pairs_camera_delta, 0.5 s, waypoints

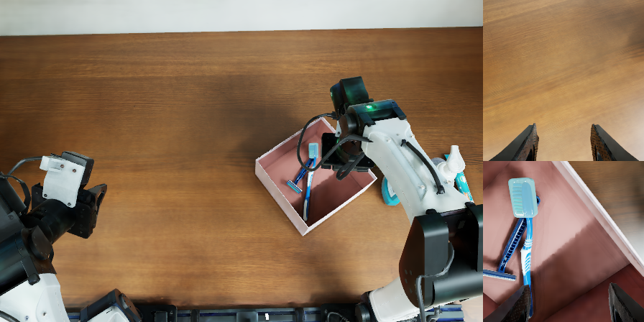R 212 2 873, 2 27 96, 100 7 -4, 51. L -262 46 707, 24 -40 89, 95 28 -13, 35. Camera 920, -1 -37 -93

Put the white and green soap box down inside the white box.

R: position x=+53 y=-53 z=-16 rotation rx=-1.8 ry=-5.6 rz=-11.1 grip=+34 | L: position x=+0 y=+0 z=+0 rotation rx=+0.0 ry=+0.1 rz=+0.0 grip=+1
